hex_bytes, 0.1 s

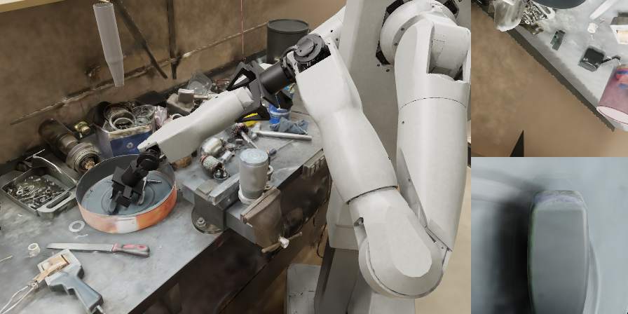R -393 808 890, -64 77 -2, -77 -64 -4, 17. L 0 403 771, -79 61 12, 21 44 -87, 89. Camera 833, 0 59 81, 100 0 0

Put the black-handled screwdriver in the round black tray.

8067F2801800800800FFF80080080080080080002E
